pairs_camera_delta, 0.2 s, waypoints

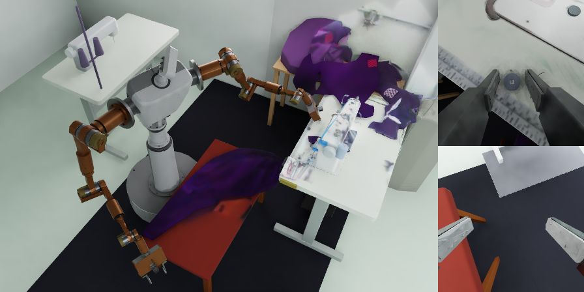R -321 679 1985, 32 87 37, -79 46 -41, 84. L 643 -184 2455, 55 50 66, 8 76 -64, 28. Base. Head 50 49. Camera 1763, 0 -65 -76

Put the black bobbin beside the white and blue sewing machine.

R: position x=+0 y=+0 z=+1 rotation rx=+0.1 ry=+0.0 rz=+0.0 | L: position x=+0 y=+0 z=-1 rotation rx=-0.9 ry=-0.3 rz=+0.1 grip=+2 | base forward=+0 left=+0 turn_left=+0.0 | head pan=-0.1 tilt=+0.1
